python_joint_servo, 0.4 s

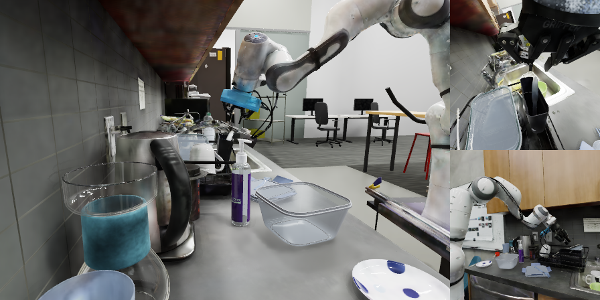R joints -17 12 -5 -105 -45 132 111, 617 -339 229, 14 -61 -78, -94 16 -29, 38. Camera 701 722 304, -4 -98 -19, -100 4 0
arm.servo_j([-0.289, 0.217, -0.080, -1.840, -0.786, 2.313, 1.944])
arm.gripper.move(0.038)

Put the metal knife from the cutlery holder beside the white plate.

arm.servo_j([-0.314, 0.330, -0.098, -1.806, -0.818, 2.388, 1.927])
arm.gripper.move(0.037)
